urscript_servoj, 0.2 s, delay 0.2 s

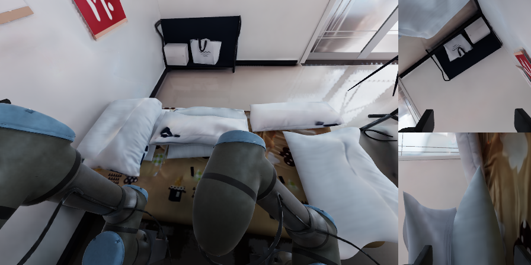R joints -17 -137 -136 -81 0 -96, 472 -138 117, 95 -31 -2, -1 2 -100, 87. L joints 1 -90 -93 -134 17 -11, 378 720 599, 96 -17 -21, 26 82 51, 88. Camera 68 -3 907, 62 11 -78, 12 -99 -5
servoj([-0.2965, -2.3857, -2.3691, -1.4166, -0.0041, -1.6686]) # right
rq_move(1) # right
servoj([0.0252, -1.5669, -1.6230, -2.3417, 0.3031, -0.1891]) # left
rq_move(0) # left

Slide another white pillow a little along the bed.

servoj([-0.2026, -2.5102, -2.2238, -1.4047, -0.3111, -1.7105]) # right
rq_move(0) # right
